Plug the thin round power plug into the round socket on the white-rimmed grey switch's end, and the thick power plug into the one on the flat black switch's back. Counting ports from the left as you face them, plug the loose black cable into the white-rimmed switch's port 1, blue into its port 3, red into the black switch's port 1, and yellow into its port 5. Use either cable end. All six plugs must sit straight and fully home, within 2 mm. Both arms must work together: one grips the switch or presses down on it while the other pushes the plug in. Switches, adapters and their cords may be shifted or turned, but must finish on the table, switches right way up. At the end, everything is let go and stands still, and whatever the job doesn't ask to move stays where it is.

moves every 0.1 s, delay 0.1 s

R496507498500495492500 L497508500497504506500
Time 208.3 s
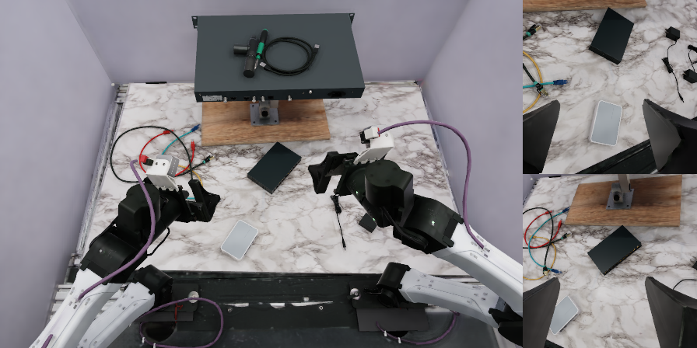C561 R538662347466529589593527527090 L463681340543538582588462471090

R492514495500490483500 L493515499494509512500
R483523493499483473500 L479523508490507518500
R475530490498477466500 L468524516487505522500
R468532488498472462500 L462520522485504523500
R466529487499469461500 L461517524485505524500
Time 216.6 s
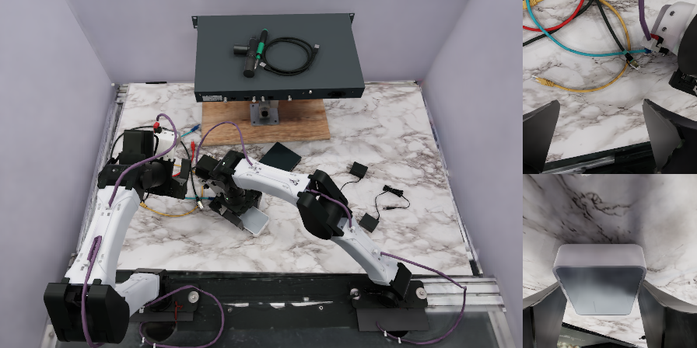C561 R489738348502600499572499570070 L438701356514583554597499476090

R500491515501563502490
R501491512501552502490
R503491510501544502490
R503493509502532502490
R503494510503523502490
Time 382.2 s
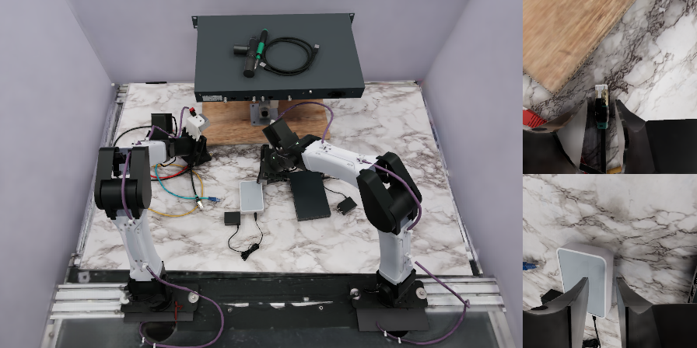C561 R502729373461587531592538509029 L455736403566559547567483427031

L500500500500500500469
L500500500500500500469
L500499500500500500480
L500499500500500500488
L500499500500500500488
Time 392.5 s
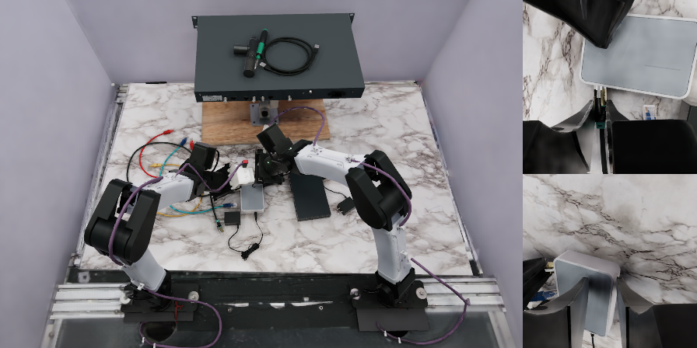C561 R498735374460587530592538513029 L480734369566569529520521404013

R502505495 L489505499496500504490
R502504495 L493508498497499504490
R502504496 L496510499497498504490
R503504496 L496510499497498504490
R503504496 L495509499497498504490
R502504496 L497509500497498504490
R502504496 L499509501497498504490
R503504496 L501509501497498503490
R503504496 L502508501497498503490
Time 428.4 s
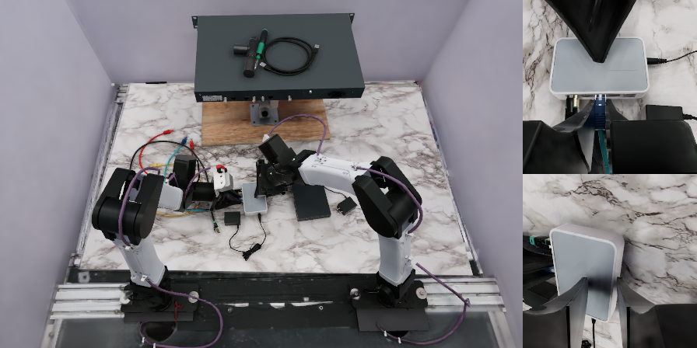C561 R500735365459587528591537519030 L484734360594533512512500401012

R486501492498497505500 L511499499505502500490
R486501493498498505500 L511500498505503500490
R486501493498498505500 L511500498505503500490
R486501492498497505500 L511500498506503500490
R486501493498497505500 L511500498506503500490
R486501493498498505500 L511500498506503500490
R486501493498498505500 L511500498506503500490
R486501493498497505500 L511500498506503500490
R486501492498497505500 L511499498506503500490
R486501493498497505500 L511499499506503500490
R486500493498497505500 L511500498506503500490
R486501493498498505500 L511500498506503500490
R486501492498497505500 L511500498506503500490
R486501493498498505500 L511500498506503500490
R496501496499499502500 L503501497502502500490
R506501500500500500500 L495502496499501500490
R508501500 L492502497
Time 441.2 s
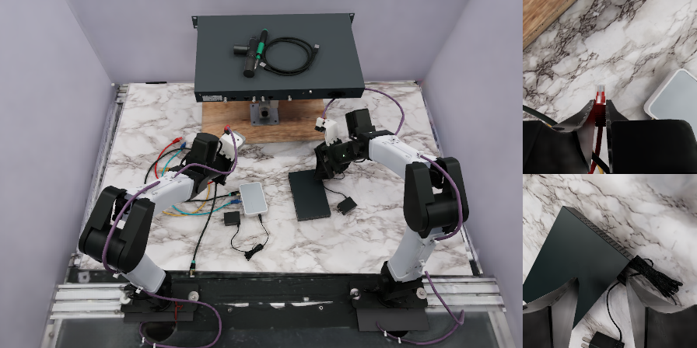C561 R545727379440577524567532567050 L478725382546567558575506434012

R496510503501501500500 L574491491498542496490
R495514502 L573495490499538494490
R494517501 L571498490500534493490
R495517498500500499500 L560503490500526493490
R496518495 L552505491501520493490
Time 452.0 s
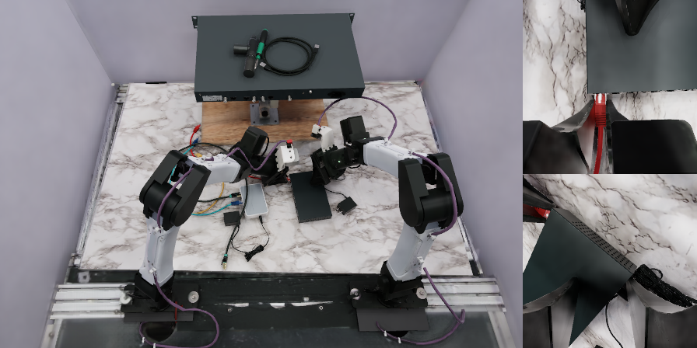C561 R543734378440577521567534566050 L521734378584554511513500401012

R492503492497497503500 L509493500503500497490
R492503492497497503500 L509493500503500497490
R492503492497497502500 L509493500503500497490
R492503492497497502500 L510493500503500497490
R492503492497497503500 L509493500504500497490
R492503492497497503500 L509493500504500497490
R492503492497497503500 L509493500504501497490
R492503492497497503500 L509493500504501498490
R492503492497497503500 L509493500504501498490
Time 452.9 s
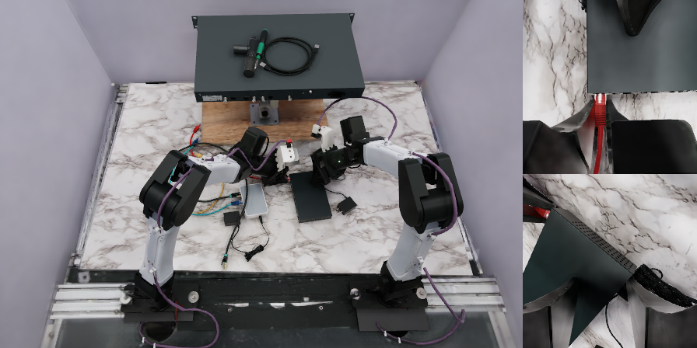C561 R543734378440577521567534565050 L521734378584553511513500401012

R491503492497497503500 L509493500504501498490
R492503492497497503500 L509493500504501498490
R492503492497497503500 L509493500504501498490
R491503492497497503500 L509493500504501498490
R492503492497497503500 L509493500504501498490
R499502495498498501500 L502497499502501499490
R506502499500500500500 L495501498500501500490
R509501499 L492501498
R511500500 L490501497499500500490
R510500500 L490501497499500500514
R508499499 L490501497499500500510
R507498495497500499500 L489502495497500502509
R507497492496500499500 L485509492494498506500
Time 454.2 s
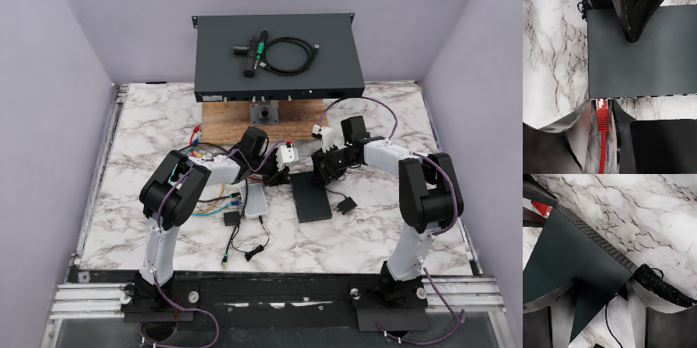C561 R543734377440577520567534566050 L523732379587548511511503401022

R509486491496501498500 L479504493491495509500
R510475492496501498500 L476494495490492510500
R512466491496501496500 L469485497488484512500
R513458495499502494500 L464478499486476513500
R511462496500500492500 L453483494481465517500
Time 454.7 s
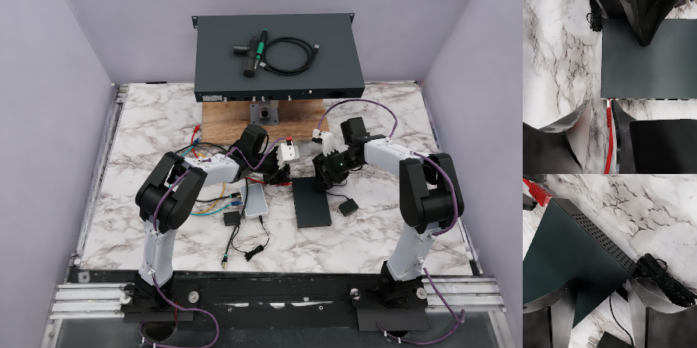C561 R546734370445583509568539562050 L522725378586549513514501401022

R508467496500499491500 L444493486476456521500
R504475497499498491500 L437505480472450524500
R500482497499497492500 L430516474469447526500
R497483504502497495490 L427521475469445525500
R496486510504498497490 L425523476470443525500
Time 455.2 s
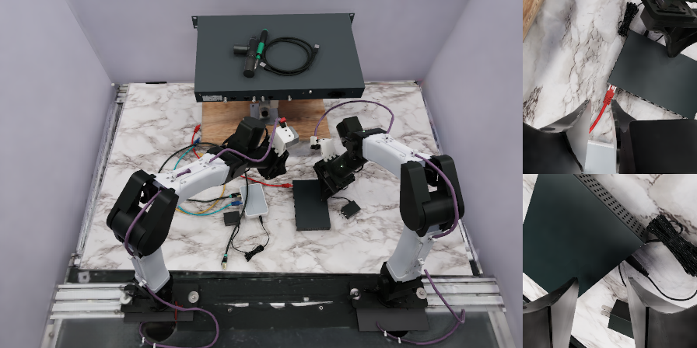C561 R549732362458591497572535560048 L514711374571560537553489416022

R496485515506500500492 L422526474473441524500
R495484520508500502500 L421528473475441523500
R494482523509501504500 L420527475480440523500
R492481525510501505500 L417526478483440523500
R492481525511501505500 L415526484488440523500
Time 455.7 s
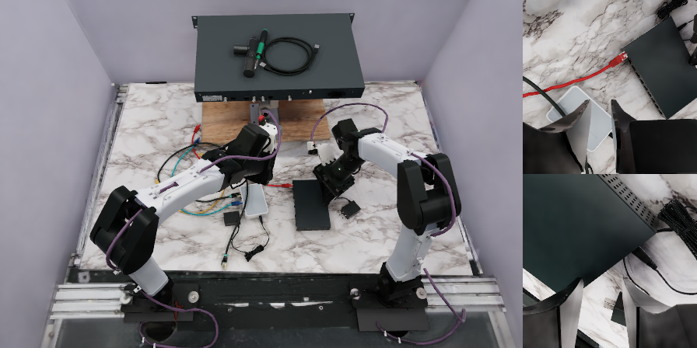C561 R550733359463592492572534560041 L502710368539575553590481460022

R492481525511501506500 L414523489492441523500
R492483522510501505500 L414518499497443522500
R494486516508501505500 L415512505501445522500
R496489511506501504500 L419509512505448522500
R497491507504501504500 L424507517507452521500
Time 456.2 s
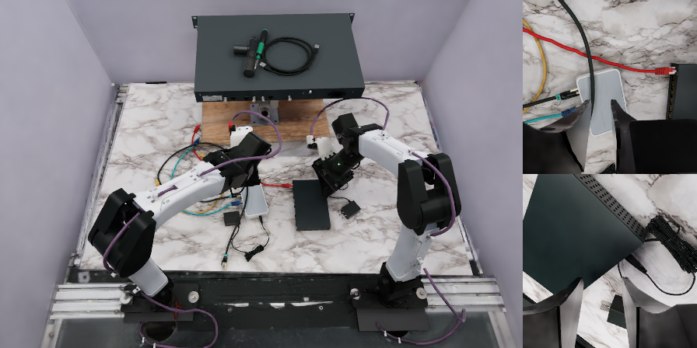C561 R549730364461592498572532562041 L487712369502578562598487513022

R497493504503501503500 L426512515508457521500
R497496502 L425518510508461521500
L421525507507465522500
L417533506506467523500
R501502498 L413541518504469525500
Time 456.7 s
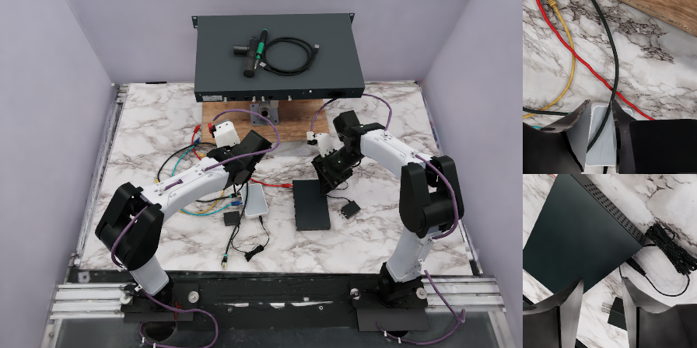C561 R548728365458591501571532563041 L477714377477570568588485545022

R501502498 L413542530502470525500
R501502498 L420535540502473524500
R501502498 L427527543501476522500
R501502498 L439514541502480519500
R501502498 L446507536501483518500
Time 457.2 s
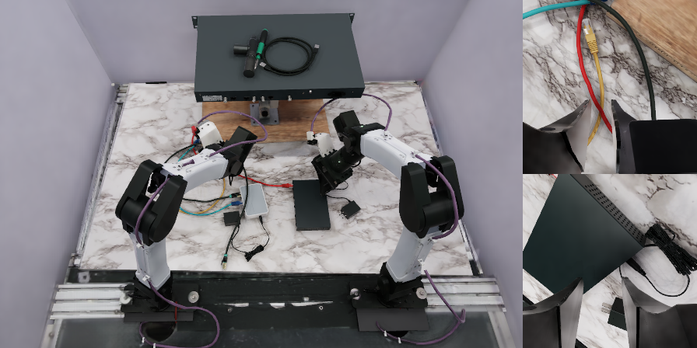C561 R548728365458591501571532563040 L462728394455564563575489565022

R501502498 L449506522498485518500
R501502499 L451509510495487519500
R501502499 L453509497493489519500
R501502499 L455508489492490518500
R501502499 L456506486491491518500
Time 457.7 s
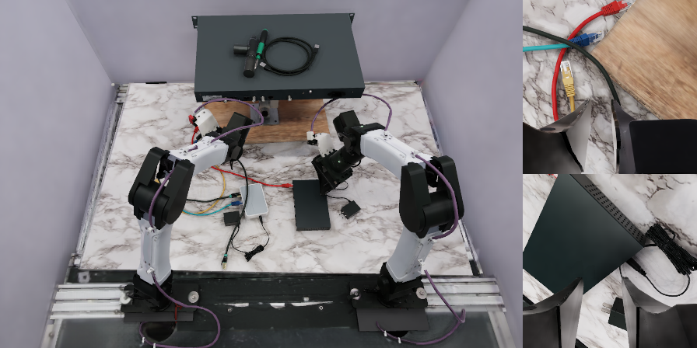C561 R548728365458591501571532563040 L459728404451560564571485569022

R501502499 L457506485491491518500
R501502499 L457506485491491518500
R501502499 L457506485491491518500
R501502499 L460506484491491517500
R501502499 L468505483492493515500
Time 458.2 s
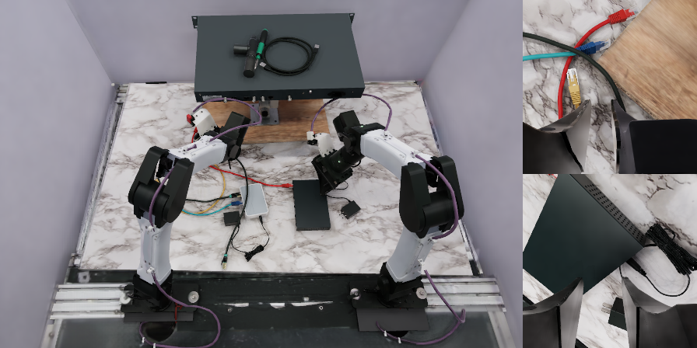C561 R548728365458591501571532563040 L454729405446558561569490572022

R501502499 L478502484493495512500
R501502499 L487500487495497509500
R501501499 L491500489496498506500
L495500493497499504500
L498500496
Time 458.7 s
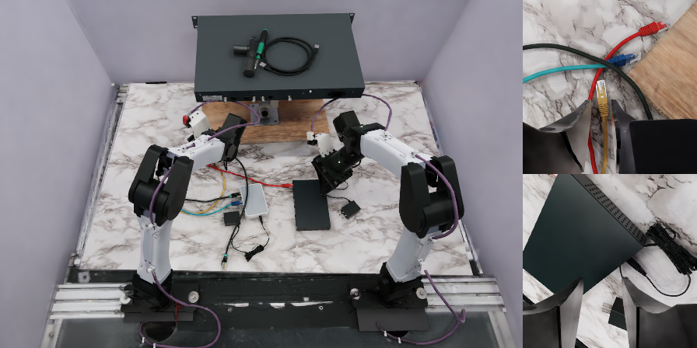C561 R548728365458591501571532563040 L448729401437555555566501575022

L501501498
L502501500
L503500501
L503500501
L503500501
L502500501
L502500501
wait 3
L508504500500500500500
L515508499500499501500
L518512499500499502500
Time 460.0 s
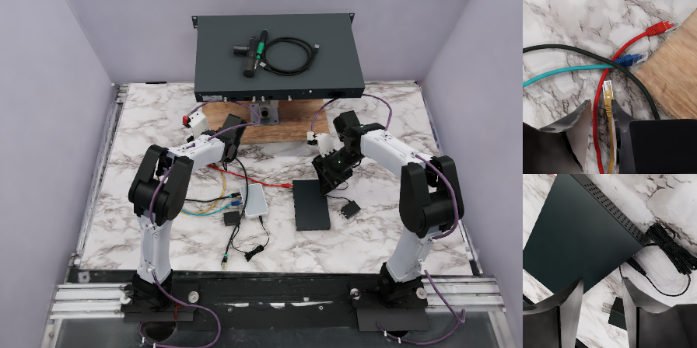C561 R548728365458591501571532563040 L450730401437555555566501575022

L518514498
L509514496499500503500
L501512497
L495509500
L492509502500499502500
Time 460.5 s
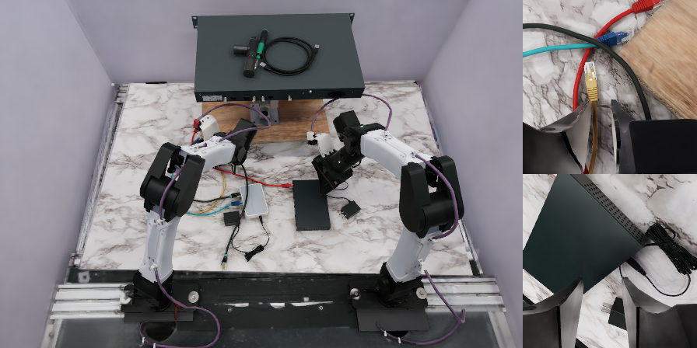C561 R548728365458591501571532563040 L455735401437555555567503574022

L488508504
L485506505
L479505505
L476505505499498503500
L481506501498499502500
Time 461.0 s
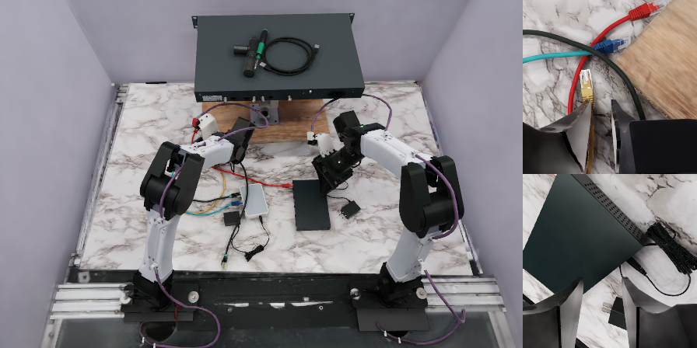C561 R548728365458591501571532563040 L451735405437554555567502575022

L487507498498499502500
L492507496497500502500
L493508494497500502500
L493508494497500502500
L493508494497500502500
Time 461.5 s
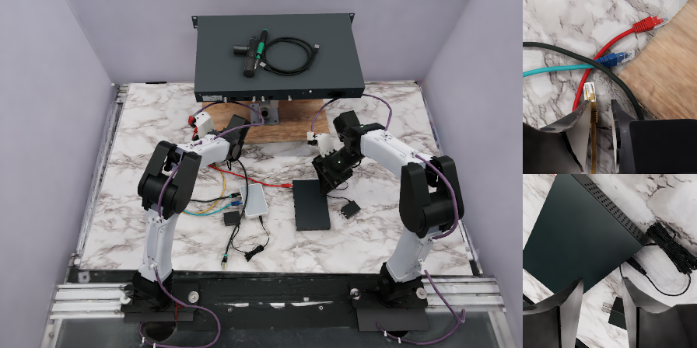C561 R548728365458591501571532563040 L450735405436554555567502575022

L494507495
L494507495
L494506495
L495506495
L496506495
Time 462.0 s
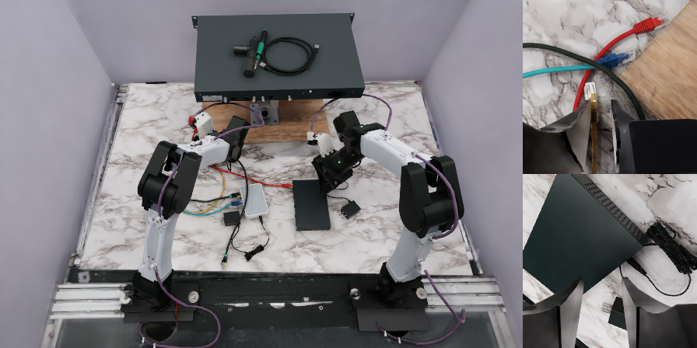C561 R548728365458591501571532563040 L450735405436553556567502574022

L496506495497499500500
L496506495497499500500
L497506495
L497506495
L498505496
L498505496
L498505496
L498505496
L499505496
L499505496
L499505496
L499505496
L499505496
L499501497
L499497498
L500496497499499499500
L501494496500499498500
L501495492
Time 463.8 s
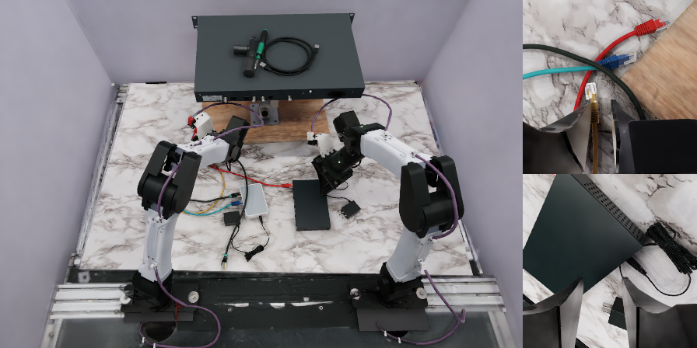C561 R548728365458591501571532563040 L449735405435552556566502575022

L502495488500500498500
L502496489
L504496492
L508490501503501497500
L509489503503501497500
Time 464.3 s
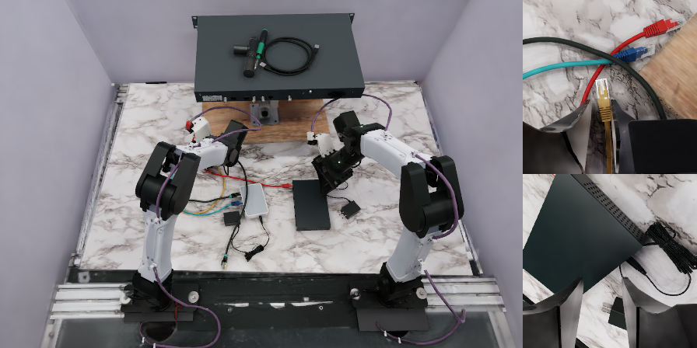C561 R548728365458591501571532563040 L447737401434553553565506575022

L509489504503502497500
L509489504503501497500
L509489504504502497500
L509489504503501497500
L508489504503501497500
L506489505504501498500
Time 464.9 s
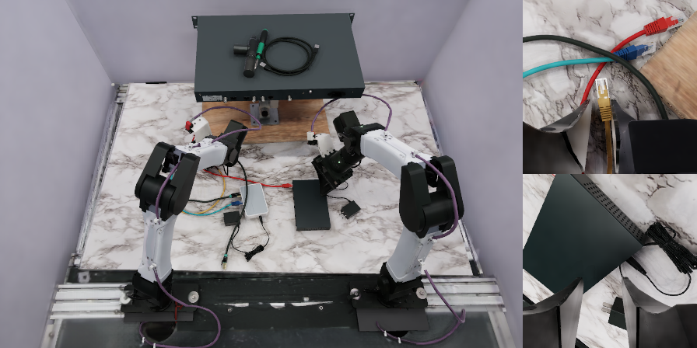C561 R548728365458591501571532563040 L447737400435555552566506575022

L505490506504500499500
L504490506504500499500
L503493506504500500500
L503494505503500500500
L502495505503500500500
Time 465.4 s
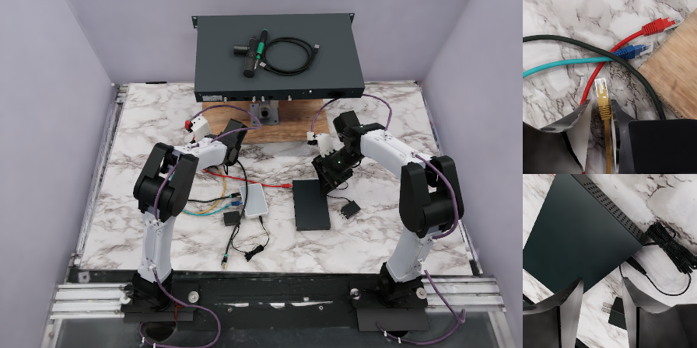C561 R548728365458591501571532563040 L448736400436555553566504575022

L502495505503500500500
L501495505
L501495505
L500496504
L499498502
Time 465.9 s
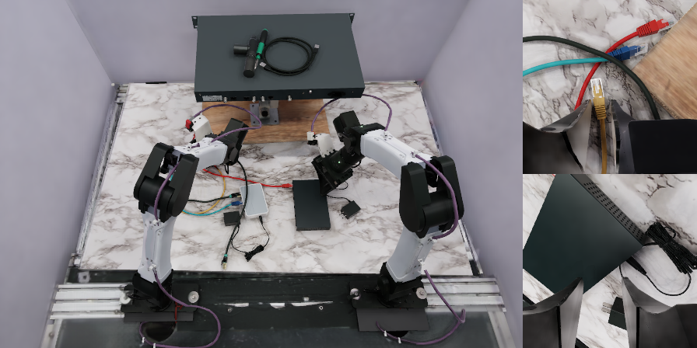C561 R548728365458591501571532563040 L449735402437555555566502575022

hold
L498500499
L498500499
L498500499
L498501499
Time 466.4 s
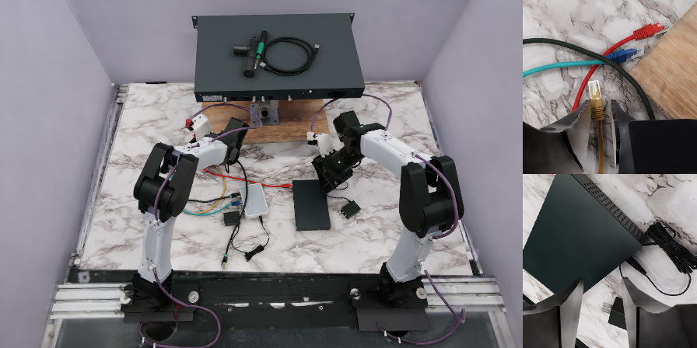C561 R548728365458591501571532563040 L449734402436554555566501575022

hold
L499501499
L499501499
L499501499
hold
L498503500
L496505502501500500500
L494508501500500500500
L494511500
L494513496
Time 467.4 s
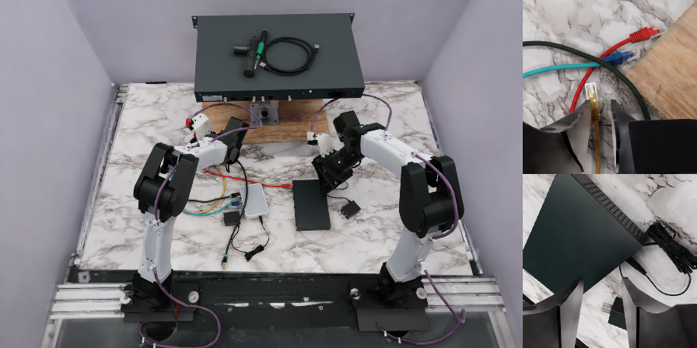C561 R548728365458591501571532563040 L449734403437553557567499575022

L493513495497500501500
L493512495497499501500
L494511495497499501500
L494511495497499501500
L493511495497499501500
L494511495497499501500
L494510496497499501500
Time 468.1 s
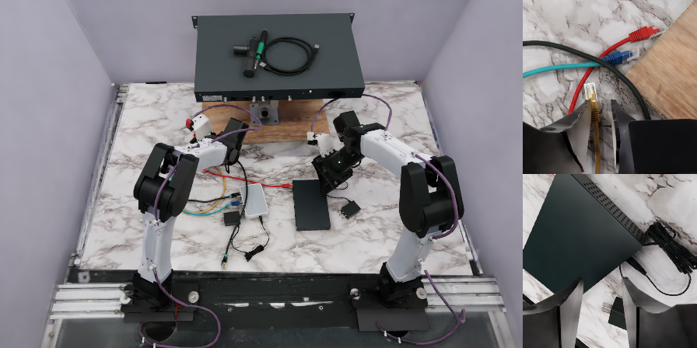C561 R548728365458591501571532563040 L449735403437553556567500575022

L496507498
L498507498
L499507498
L500507497
L501506498
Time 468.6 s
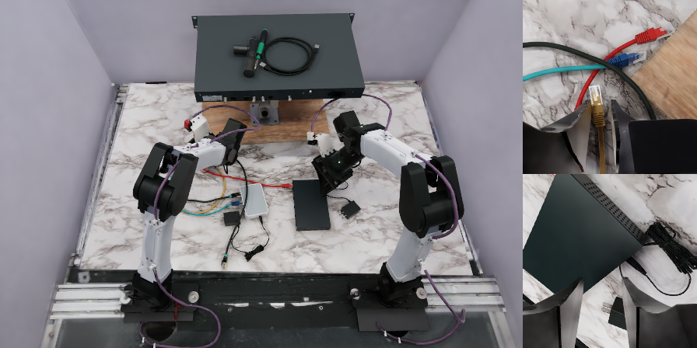C561 R548728365458591501571532563040 L447736403436553555566501575022

L501503498
hold
hold
hold
L501499500500501500478
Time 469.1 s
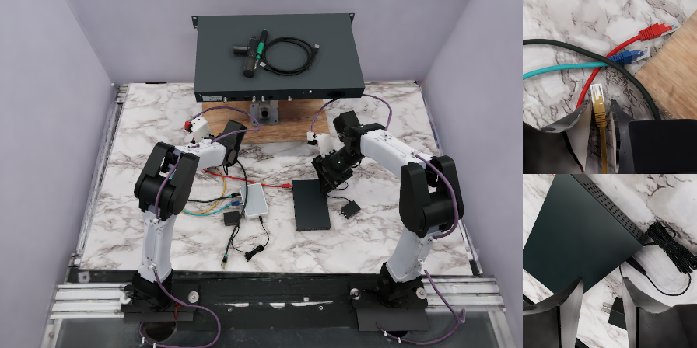C561 R548728365458591501571532563040 L447737402436553555566502575022

L501499500500501500478
L501499500500501500487
L502499500500501499489
L501499500500501499489
L501499500500501499489
hold
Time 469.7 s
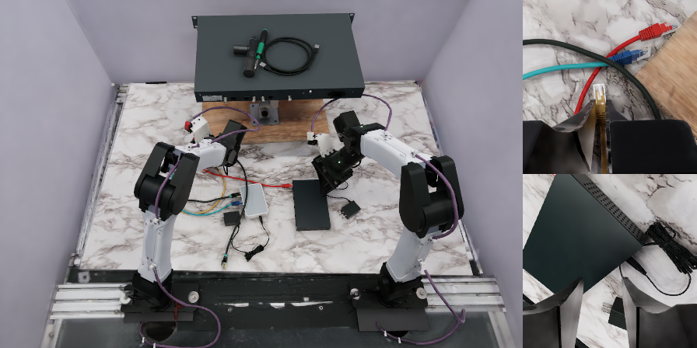C561 R548728365458591501571532563040 L447737402436553555566503575012

hold
hold
hold
hold
hold
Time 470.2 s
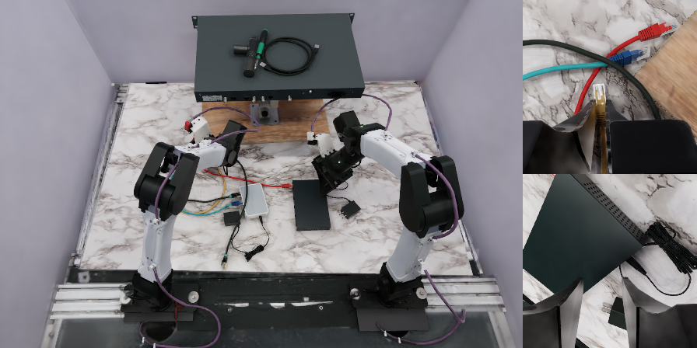C561 R548728365458591501571532563040 L447737402436553555566502575012

hold
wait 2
L502491498499501499490
L503482497498502500490
L506478486496505499490
L509475476496508499490
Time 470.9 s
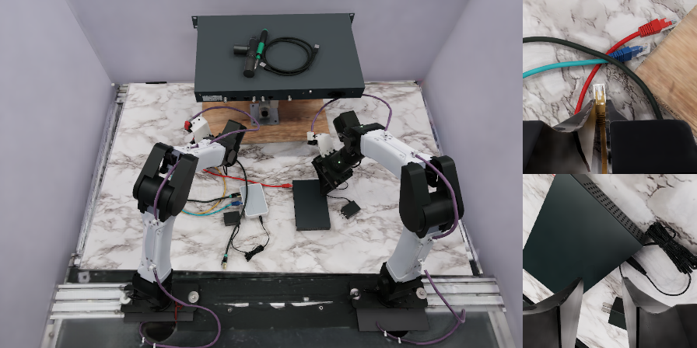C561 R548728365458591501571532563040 L448736401438556555568503573012

L513476464494511499490
L517479455493514499490
L521483452491517499490
L521486450490518500490
L521486453488520500490
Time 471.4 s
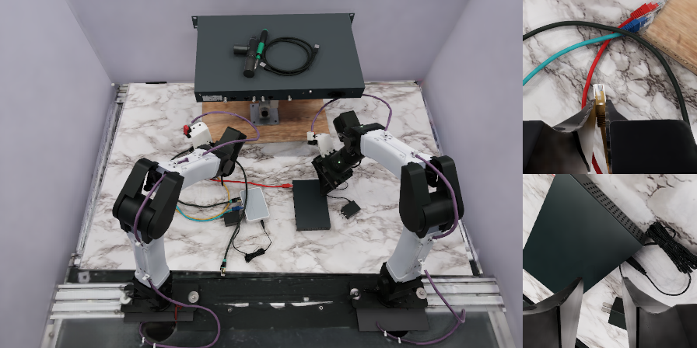C561 R548728365458591501571532563040 L453728385450563559579505561012

L523486456487522500490
L525484463486525499490
L527483468486527498490
L530483476487529498490
L532485482488531498490
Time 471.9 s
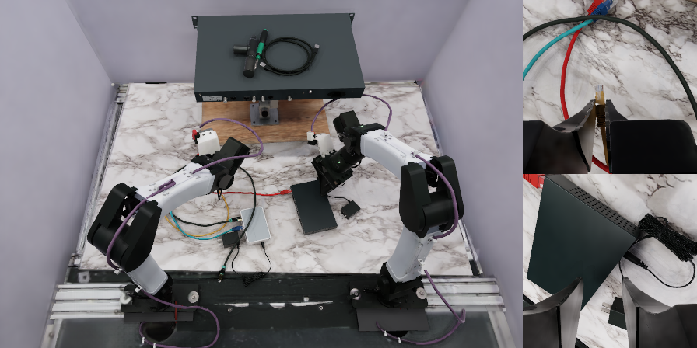C561 R548728365458591501571532563040 L462720372471573562593506536012

L534491487488533498490
L536494491489535497490
L538493495492536496490
L541490499494538495490
L543486503498538494490
